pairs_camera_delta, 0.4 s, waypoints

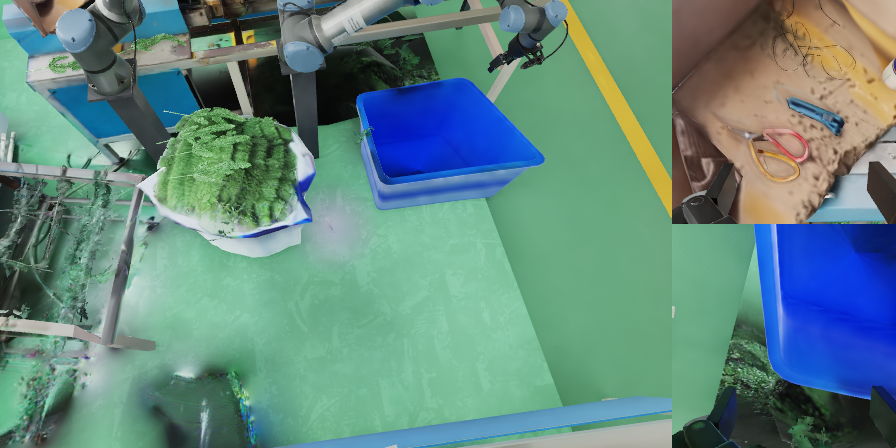R 636 -615 1527, -20 19 96, -86 44 -27, 88. L -903 -982 1103, -8 -9 99, 98 -17 7, 87. Camera 1014, 2 -37 -93

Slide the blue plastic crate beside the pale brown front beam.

R: position x=-2 y=+1 z=-5 rotation rx=-0.1 ry=-0.2 rz=+0.0
